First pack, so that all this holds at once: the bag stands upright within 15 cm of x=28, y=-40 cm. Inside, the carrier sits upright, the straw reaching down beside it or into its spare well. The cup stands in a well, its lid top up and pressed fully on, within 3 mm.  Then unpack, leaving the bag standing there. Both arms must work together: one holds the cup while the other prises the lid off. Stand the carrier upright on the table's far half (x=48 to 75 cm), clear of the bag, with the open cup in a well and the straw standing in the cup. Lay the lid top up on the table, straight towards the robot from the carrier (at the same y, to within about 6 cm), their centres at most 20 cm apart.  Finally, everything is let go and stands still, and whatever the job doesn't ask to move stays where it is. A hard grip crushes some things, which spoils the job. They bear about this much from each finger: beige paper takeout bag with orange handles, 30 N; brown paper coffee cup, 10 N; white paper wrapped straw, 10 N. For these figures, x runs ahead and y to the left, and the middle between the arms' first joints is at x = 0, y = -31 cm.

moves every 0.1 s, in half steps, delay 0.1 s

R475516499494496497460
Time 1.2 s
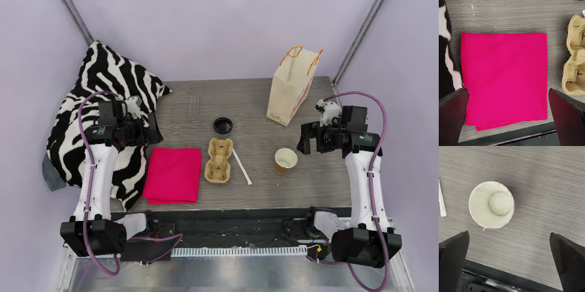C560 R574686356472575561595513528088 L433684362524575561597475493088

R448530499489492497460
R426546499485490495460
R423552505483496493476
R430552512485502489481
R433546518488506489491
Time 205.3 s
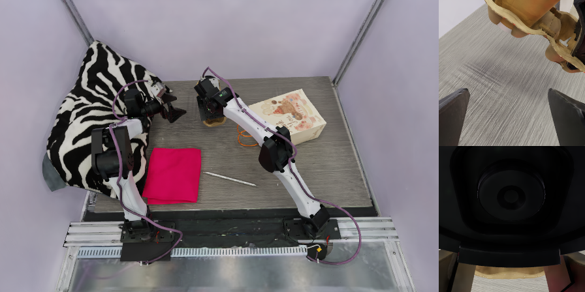C560 R487712409487580559597499523063 L454702417585512552552497415086

R495564486486498496523 L499494501
R496568487486498496523 L499496501
R496570487486498496523 L499496501
R495568488486500496523 L499496501
R493560490487500498523 L499496501
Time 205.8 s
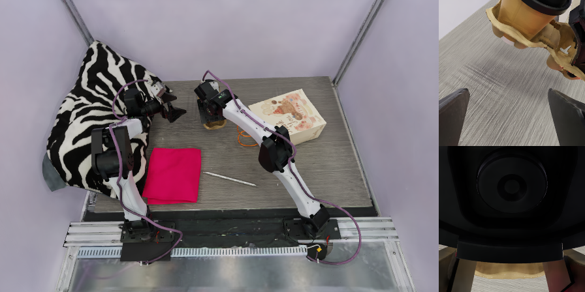C560 R487716407487582556597499524063 L454702417585512552552498415086

R495556491490500498523 L499496501
R495548491490498498523 L500496500
R495540494493498498523
R495536494493498498523
R495536494493498498523
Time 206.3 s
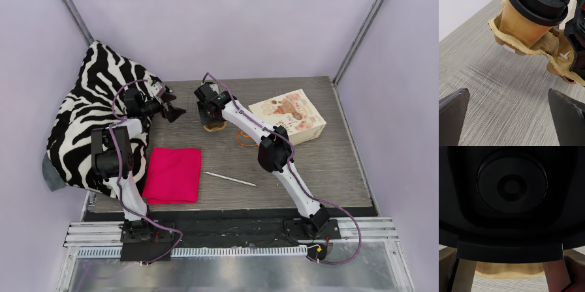C560 R487719407488583554597499523063 L453701417585512552552498415086

R495536494493498498523
R495534494494498500523
R496526496494500500523
R497516494497500500523
R499504499499500501523
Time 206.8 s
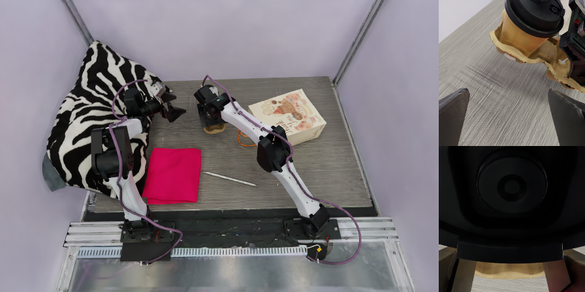C560 R487723406488585552597499524063 L453701417585511552552499415086

R499496499500500500523
R500494500500500500523
R500494500500500500523
R500494500500500500523
R500494500500500500523
R500494500500500500523
R501496499500500500523
R503500497499500499523
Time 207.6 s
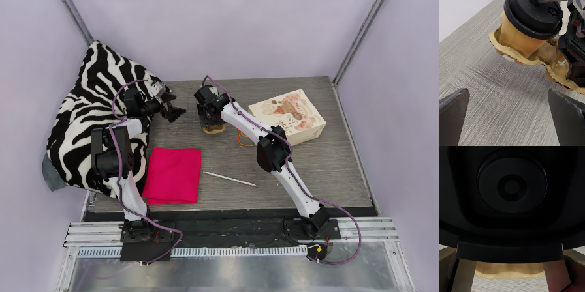C560 R486723406487585552597500524063 L453701417585511552552499415086

R504504496499500499523
R504502496499500499523
R503502497499500499523
R503502497499500499523
R504516496494500497508
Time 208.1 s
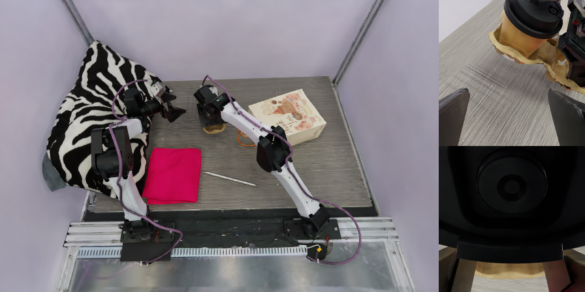C560 R487723406488585552597500524063 L453701417585511552552499415086

R506528495492500497508
R504528496492500497508
R503530497494500497505
R501524501497502500505
R501514504501502501505
